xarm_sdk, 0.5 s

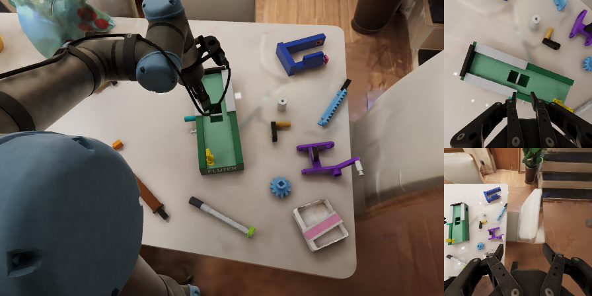R 370 -366 411, 46 -1 -89, 0 -100 1, 88. L 544 194 125, 1 -14 -99, -81 -58 7, 35. Camera 84 12 758, 45 15 -88, 16 -98 -8
right.set_servo_cartesian([370.2, -365.9, 410.9, 179.4, -27.6, 0.1])
right.set_gripper_position(850)
left.set_servo_cartesian([543.5, 193.6, 125.3, 175.8, -6.7, -53.6])
left.set_gripper_position(344)

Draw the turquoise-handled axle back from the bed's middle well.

left.set_servo_cartesian([546.3, 232.3, 94.4, 177.9, -8.5, -65.9])
left.set_gripper_position(347)
